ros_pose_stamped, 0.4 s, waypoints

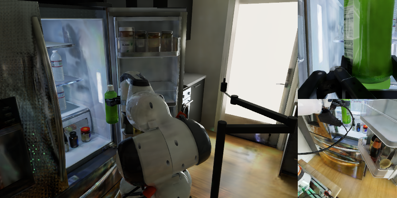R 456 -159 407, 98 1 -19, 0 100 0, 59. Camera -406 456 789, 65 -68 -34, -72 -69 0
pose: {position: {x: 0.4558, y: -0.1586, z: 0.4074}, orientation: {x: 0.000, y: 0.771, z: 0.003, w: 0.637}}
gripper: {position: 0.0591}

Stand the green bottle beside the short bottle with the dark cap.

pose: {position: {x: 0.5549, y: -0.0665, z: 0.2935}, orientation: {x: -0.087, y: 0.774, z: 0.074, w: 0.623}}
gripper: {position: 0.0194}
